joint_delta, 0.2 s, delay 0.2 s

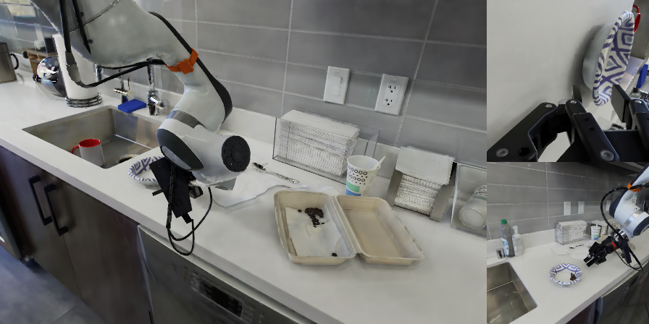R joints 5 20 -14 -129 83 120 -62, 564 87 56, 29 77 -56, 5 57 82, 37. Camera 28 -468 509, 75 47 -47, 55 -84 3

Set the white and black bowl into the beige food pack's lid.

R498503500508509491491499
